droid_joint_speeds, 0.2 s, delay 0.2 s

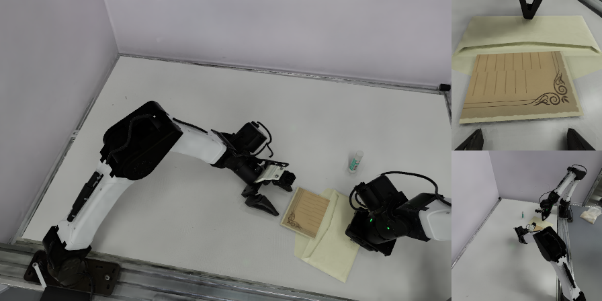R joints 40 81 32 -24 -1 62, 193 -235 20, 20 18 -96, 34 91 25, 0. L joints -45 137 85 -4 51 50, 271 -51 13, -31 -79 -53, -93 37 -2, 77. Camera -215 9 863, 59 10 -80, 16 -99 0

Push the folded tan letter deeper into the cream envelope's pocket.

[0.00, 0.00, 0.00, 0.00, 0.00, 0.00, 1.00, -0.12, 0.06, 0.09, 0.10, -0.09, -0.20, 0.15]
